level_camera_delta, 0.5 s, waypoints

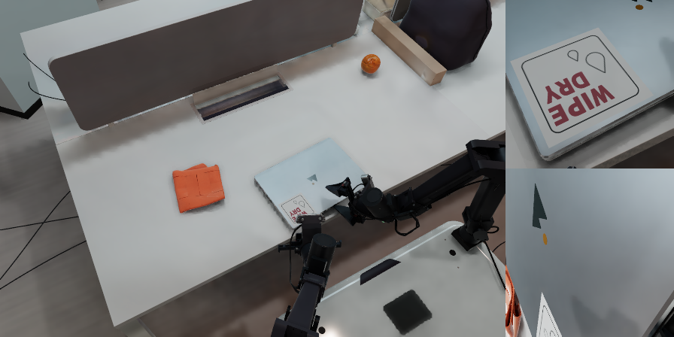R 259 1067 645, -66 51 56, 42 86 -28, 88. L 156 1040 520, -5 49 87, 100 1 6, 0. Camera 1115, 0 82 58, 100 -1 0

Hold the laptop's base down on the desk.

R486478510503502508501 L500500500500500500500
